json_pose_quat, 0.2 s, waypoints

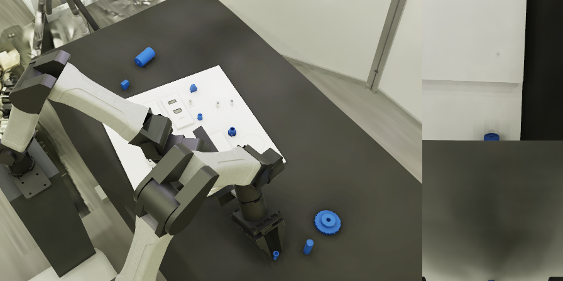R 340 -331 30, -3 -46 -89, 100 -7 0, 29. L 259 -73 28, 34 -7 -94, -19 -98 0, 11. Camera -62 -598 1098, 37 45 -81, 78 -63 0
{"right": {"position": [0.340, -0.331, 0.030], "rotation": [0.162, 0.712, 0.661, -0.172], "gripper": 0.029}, "left": {"position": [0.259, -0.073, 0.028], "rotation": [0.019, 0.980, -0.091, 0.174], "gripper": 0.011}}

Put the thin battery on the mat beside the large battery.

{"right": {"position": [0.343, -0.331, 0.046], "rotation": [0.177, 0.717, 0.657, -0.151], "gripper": 0.028}, "left": {"position": [0.265, -0.065, 0.078], "rotation": [0.019, 0.981, -0.087, 0.172], "gripper": 0.000}}
